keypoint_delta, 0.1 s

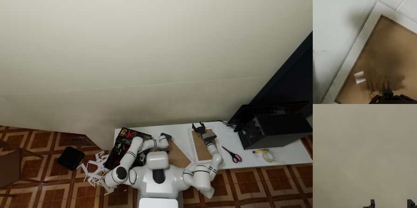R 306 1191 560, -27 26 93, 96 4 27, 62. L 39 1461 401, 5 100 1, 92 -4 -38, 5. Camera 1490, -2 84 54, 100 3 0

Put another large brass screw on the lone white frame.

L503508498496499501504499497
